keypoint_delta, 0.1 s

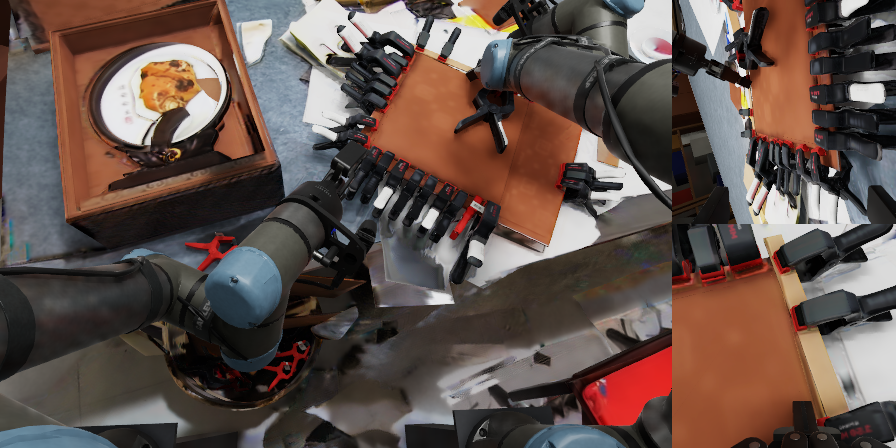R 308 705 668, -45 85 29, 63 7 77, 0. L 37 586 352, 43 49 76, -36 86 -36, 88. Camera 768, 2 91 41, 100 -2 0

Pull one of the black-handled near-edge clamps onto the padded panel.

R500505499501500498501500498 L499538507506492510501486501
